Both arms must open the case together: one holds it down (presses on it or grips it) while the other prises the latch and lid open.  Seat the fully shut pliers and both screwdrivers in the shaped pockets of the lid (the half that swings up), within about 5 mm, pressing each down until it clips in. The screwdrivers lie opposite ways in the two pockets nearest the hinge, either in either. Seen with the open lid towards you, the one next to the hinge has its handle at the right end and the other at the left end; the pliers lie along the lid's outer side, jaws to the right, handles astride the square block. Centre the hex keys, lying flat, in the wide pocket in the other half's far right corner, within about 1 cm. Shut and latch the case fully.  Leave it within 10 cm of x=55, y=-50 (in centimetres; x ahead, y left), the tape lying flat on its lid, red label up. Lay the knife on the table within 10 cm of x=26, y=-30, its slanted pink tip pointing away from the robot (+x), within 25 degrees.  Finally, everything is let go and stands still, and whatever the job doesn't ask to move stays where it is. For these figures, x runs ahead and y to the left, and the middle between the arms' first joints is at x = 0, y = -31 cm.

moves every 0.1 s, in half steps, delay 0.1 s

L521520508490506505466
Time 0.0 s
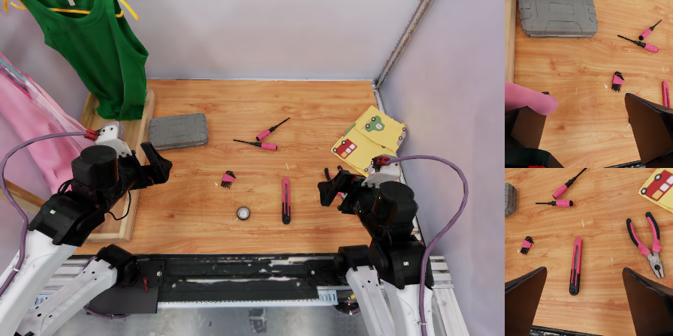C562 R559659326483541590594535502089 L439655338516549586595469500088

L543540517478512513466
L549544520476514513475
L554544526475514515500
L553526528480512514500
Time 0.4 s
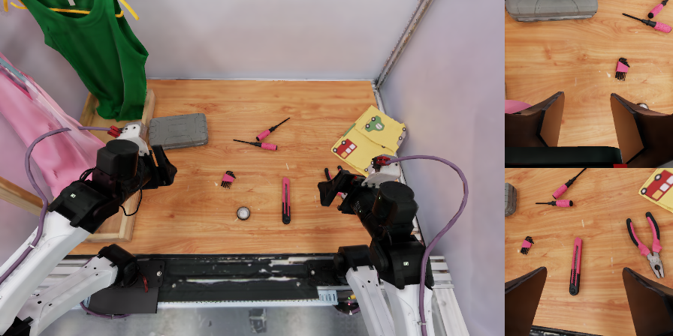C562 R559659326483541590594535502089 L445665339517562577597476498054

L550504526488512509500
L557510530485514510500
L556520532481514512500
L552516527484512511500
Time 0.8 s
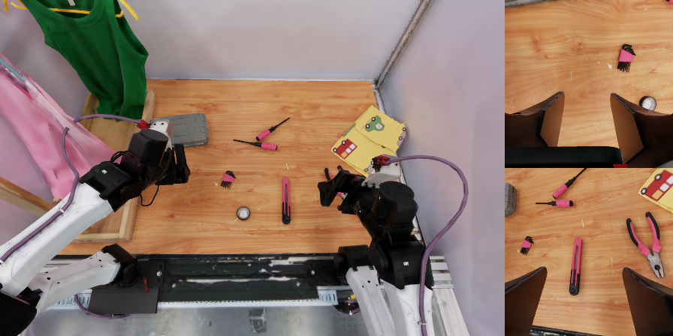C562 R559659326483541590594535502089 L452673342516573566598483494054

L560524525479516511500
L560526525478518513500
L553520525482516510500
L557528525478518513500
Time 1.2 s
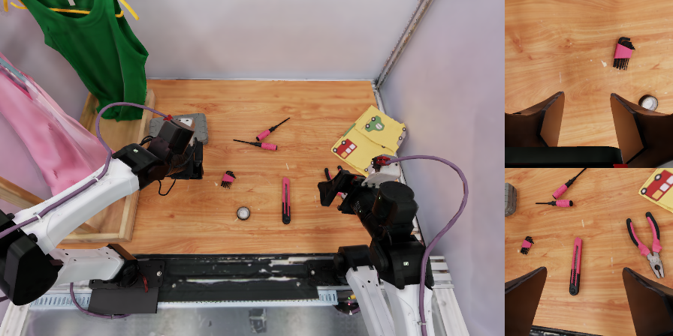C562 R559659326483541590594535502089 L460679345515581556599488491054

L558532521475520515500
L555522522478518513500
L556530520476520513500
L547530512476520513500
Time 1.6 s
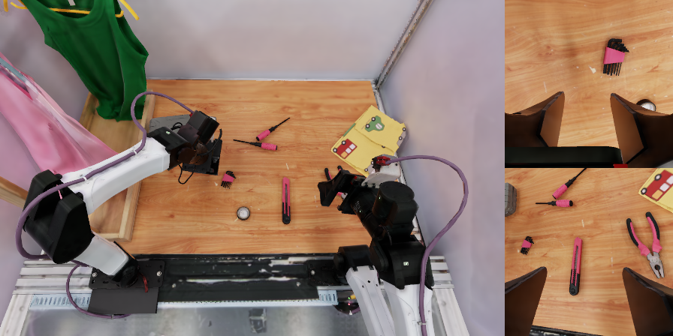C562 R559659326483541590594535502089 L469687350513589544599494484054

L547526515477518514500
L534516509484516511500
L527512502485514510500
L521506501486512508500
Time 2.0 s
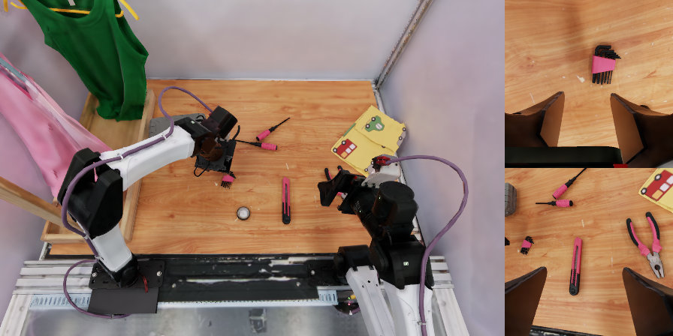C562 R559659326483541590594535502089 L476694352509594532597498478054

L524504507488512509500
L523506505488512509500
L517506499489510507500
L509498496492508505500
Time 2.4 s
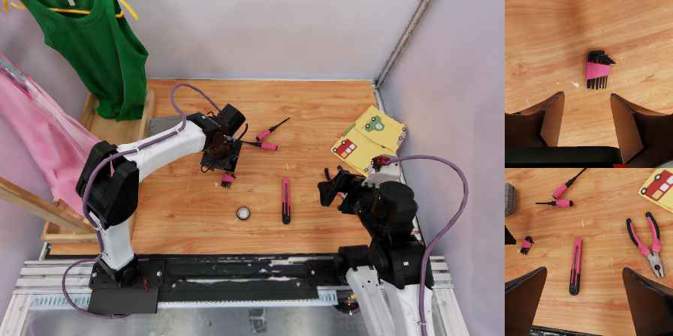C562 R559659326483541590594535502089 L480697354507596526597500474054

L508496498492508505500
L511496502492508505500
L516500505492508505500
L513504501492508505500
